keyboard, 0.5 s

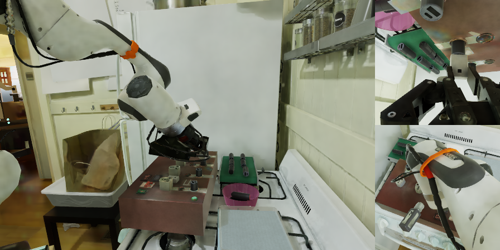R 37 244 746, 46 67 58, -81 4 59, 23. Camera 420, -1 20 98, 100 4 0

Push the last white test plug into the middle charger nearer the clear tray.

> a6 r19 s13 z14
